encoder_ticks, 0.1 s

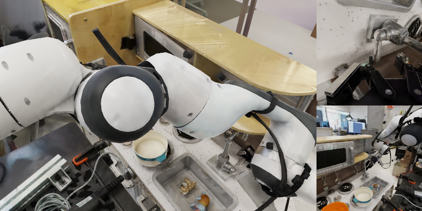R joints 0 84 -39 -60 96 103 -71, 723 -123 79, 27 66 -70, -22 75 63, 50. Camera 211 -333 777, 43 58 -69, 81 -59 0
2046,3005,1603,1365,3140,3222,1241,50

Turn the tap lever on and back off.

2028,3040,1625,1433,3102,3260,1302,50
